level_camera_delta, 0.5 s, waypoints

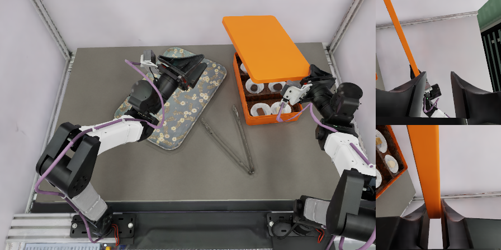R 348 691 573, -32 9 94, 18 -97 16, 17. L 11 610 548, 62 -30 72, -19 -96 -22, 44. Camera 951, -3 87 49, 100 4 0

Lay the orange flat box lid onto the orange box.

R510560517509508482483 L432556493488495541501
